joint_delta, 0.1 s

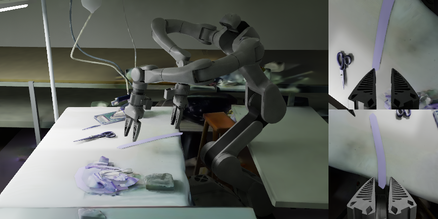R joints 57 -37 -137 -151 155 28 -63, 291 -88 64, 19 0 -98, 0 -100 0, 53. L joints -28 24 92 -82 20 -5 -74, 575 0 72, 20 -5 -98, -39 91 -12, 58. Camera 991 1617 826, -33 -88 -34, -94 35 0

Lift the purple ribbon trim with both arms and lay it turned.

R517535486491531532527501 L471442545555481469511501
